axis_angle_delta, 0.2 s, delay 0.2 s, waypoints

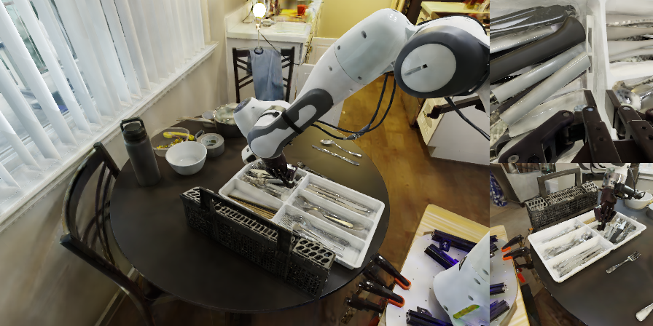R 543 -61 62, -40 -26 -88, -91 1 42, 16. Camera 221 557 731, 50 -58 -64, -77 -64 -1

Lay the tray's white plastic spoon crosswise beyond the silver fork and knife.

position: -0.1 -0.7 -1.5; rotation: 0.23 -0.87 0.43 1.5
